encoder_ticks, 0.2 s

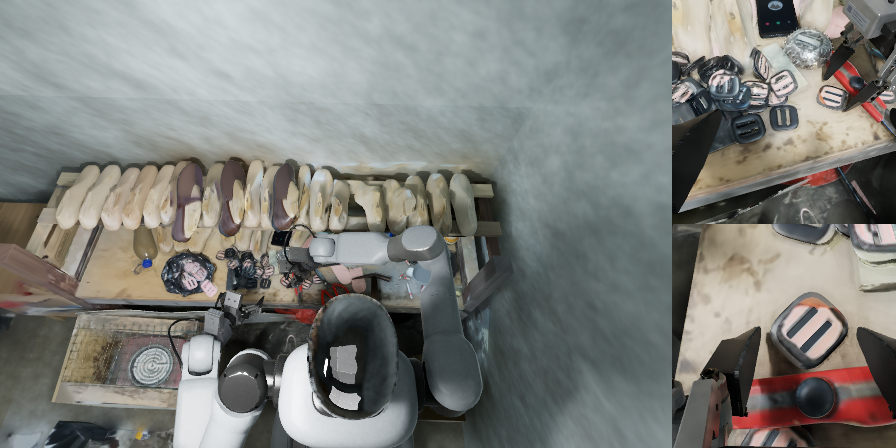R joints 18 89 -89 72 65 -24 -23, 406 227 18, -6 50 -86, 99 13 0, 60. L joints 120 -69 -69 -137 -27 29 27, 304 324 167, 79 -23 -57, -27 -96 1, 98. Camera -82 22 1340, 49 2 -87, 3 -100 0
2253,3061,1034,2863,2784,1772,1788,60,3409,1266,1264,486,1742,2376,2361,98

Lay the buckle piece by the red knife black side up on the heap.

2227,3059,1050,2849,2755,1768,1783,61,3409,1266,1264,486,1742,2376,2361,98
